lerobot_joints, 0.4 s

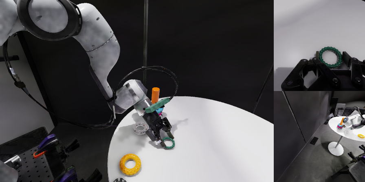R joints -7 49 -3 -102 -75 127 -36, 591 -266 19, -2 -81 -58, -100 1 2, 62. Camera 186 -487 528, 60 64 -48, 72 -69 -1
{"j1.pos": -6.9, "j2.pos": 49.2, "j3.pos": -3.0, "j4.pos": -102.2, "j5.pos": -75.0, "j6.pos": 126.9, "j7.pos": -36.3, "grip.pos": 71}

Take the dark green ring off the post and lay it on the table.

{"j1.pos": -6.1, "j2.pos": 50.0, "j3.pos": -3.9, "j4.pos": -102.2, "j5.pos": -77.5, "j6.pos": 127.3, "j7.pos": -33.7, "grip.pos": 100}
